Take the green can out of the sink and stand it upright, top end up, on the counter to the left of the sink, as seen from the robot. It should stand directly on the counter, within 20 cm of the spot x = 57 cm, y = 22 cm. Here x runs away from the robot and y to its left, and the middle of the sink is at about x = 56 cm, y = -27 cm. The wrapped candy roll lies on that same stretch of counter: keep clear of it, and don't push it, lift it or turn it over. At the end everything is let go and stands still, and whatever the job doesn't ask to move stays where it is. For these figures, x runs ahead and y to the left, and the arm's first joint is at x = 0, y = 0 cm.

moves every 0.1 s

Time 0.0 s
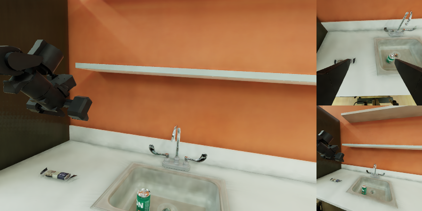C509 R435537385522562576595502470087

R508509502498500500500
R516518504497500501500
R527528507495501502500
R533534509494501502500
R539542510493501502500
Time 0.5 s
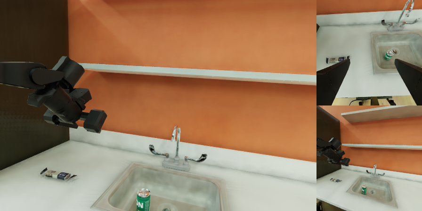C509 R447549387521568570595503468087

R542547511492500502500
R543549512492500502500
R543548513492501502500
R542548514492501502500
R541548515492501502500
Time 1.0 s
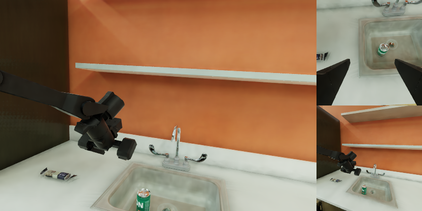C509 R467574393518578559594503467087

R539550515493501502500
R538550516492500501500
R536552517492500502500
R534552519492501502500
R527547517493501502500
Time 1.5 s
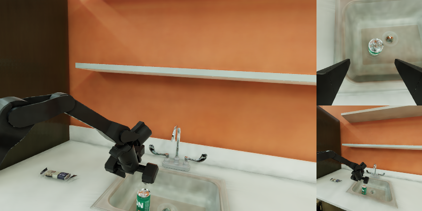C509 R485601401515587548594503466087

R521539517495501501500
R512528513497500500500
R508519510
R503508505
R502502502
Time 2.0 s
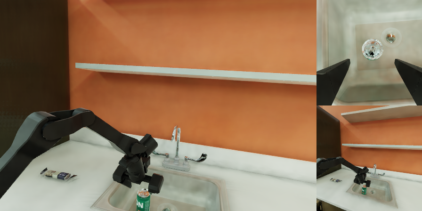C509 R489612406514589544594502466087

hold
R501498501
hold
R502508505
R504518509
R505528514
R506533516
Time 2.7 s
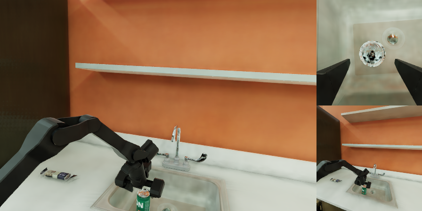C509 R490621410515589544594501466087

R505529514
R504523511
R504514508500500500490
R503509506500501500490
R501504503500500500468
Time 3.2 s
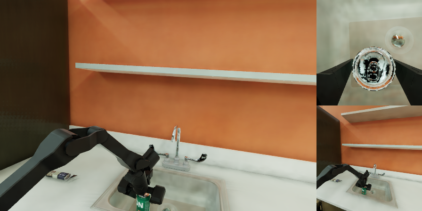C509 R492630414515589544594502465069

R501501500500500500473
R500500500500500500481
R500500500500500500494
R500500500500500500494
R500500500500500500494
R500500500500500500504
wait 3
R500491500
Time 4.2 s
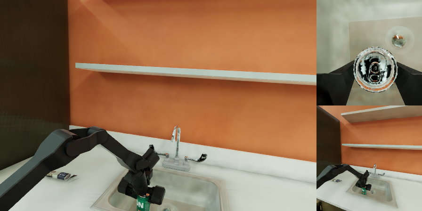C509 R492630414514589543594502465053

R499481500
R491465503
R485453506501499499500
R473446509501497500500
R467443511500496500500
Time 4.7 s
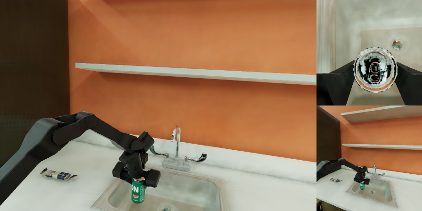C509 R484611416513589543595502468053

R459447515500496500500
R454453519501496499500
R449466524501496500500
R445474529500496500500
R443486532500497500500
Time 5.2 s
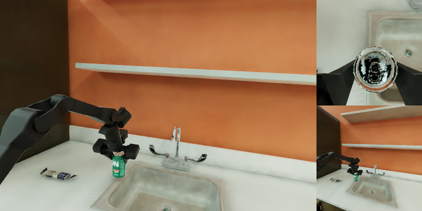C509 R460593428510589544597502475053

R441495533501497499500
R450505529501497500500
R458509525500497500500
R475512516
R485514509
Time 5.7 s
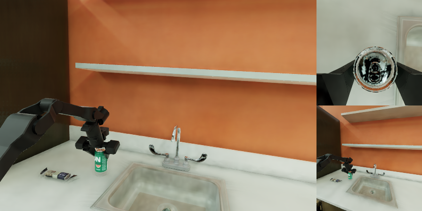C509 R439597440508589544598501480053

R494509504
R499502502
R501497501
R501497501
R501497501
R500498501
R500498501
hold
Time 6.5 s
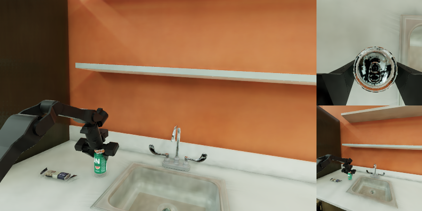C509 R438599441508589544598501479053

hold
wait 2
R500505500
R500510500
R500511500
R500508500
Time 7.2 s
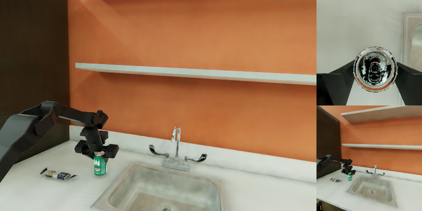C509 R438601441509589545598501479053

R499504500500499500528
R499503500500499500528
R500502499500500500524
R501501498
R500493494
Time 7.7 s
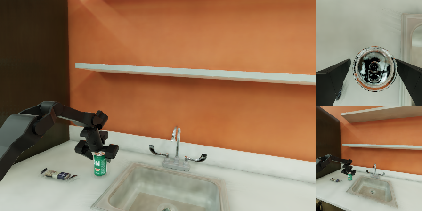C509 R438601440509589546598501480084

R499485490
R496471483
R495462478
R496463479
R497468482
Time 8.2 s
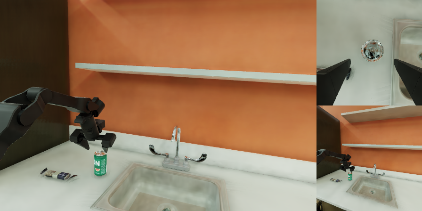C509 R437584433509588546598501480084

R498484489
R500497495
R500503499
R500503500
R500502500
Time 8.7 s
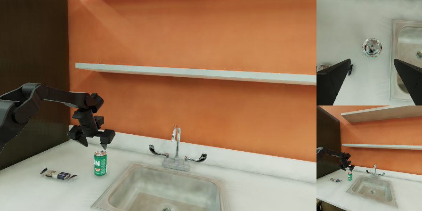C509 R436581431509588546598501480084

R500502500
hold
hold
hold
hold
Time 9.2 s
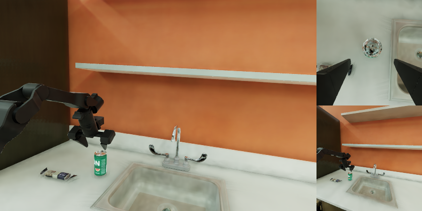C509 R436582431509589546598501480084

hold
hold
hold
hold
hold
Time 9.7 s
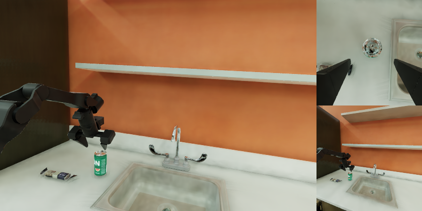C509 R436582431509589546598501480084

hold
hold
hold
hold
hold
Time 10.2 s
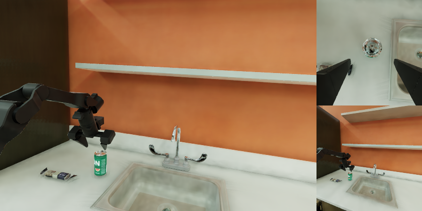C509 R436582431509589546598501480084

done
